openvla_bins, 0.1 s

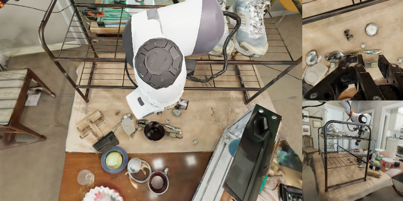R 51 14 563, 12 20 97, 95 26 -17, 31. Camera 739, 0 -45 -89

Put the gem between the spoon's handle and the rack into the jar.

128 133 136 130 129 130 89
